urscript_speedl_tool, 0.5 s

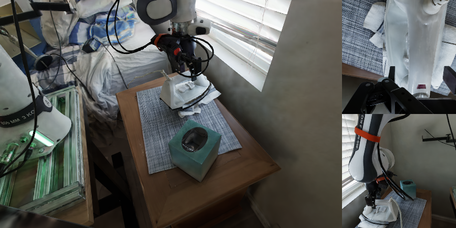R 15 418 584, 2 100 -2, -54 2 84, 70. Camera 552, -9 73 67, 99 13 0

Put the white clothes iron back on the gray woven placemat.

speedl(in_tool([0.000, 0.001, 0.000, 0.00, 0.00, -0.01]), a=5)
rq_move(169)
